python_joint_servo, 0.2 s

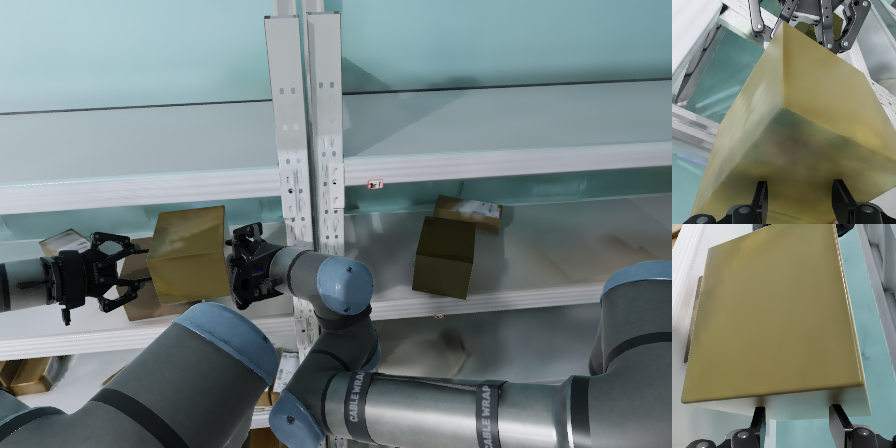R joints -24 -94 -111 6 74 -73, 462 219 199, 63 72 -31, 36 8 93, 48. L joints -25 -75 -102 -145 29 207, 435 365 198, 63 -72 -30, -54 -13 -83, 47. Camera -181 -5 696, 83 4 -55, 3 -100 -2
right.servo_j([-0.427, -1.642, -1.932, 0.106, 1.293, -1.266])
right.gripper.move(0.048)
left.servo_j([-0.433, -1.317, -1.780, -2.538, 0.510, 3.616])
left.gripper.move(0.047)

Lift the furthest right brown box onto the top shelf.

right.servo_j([-0.395, -1.579, -1.996, 0.103, 1.256, -1.253])
right.gripper.move(0.047)
left.servo_j([-0.420, -1.269, -1.807, -2.593, 0.531, 3.654])
left.gripper.move(0.046)
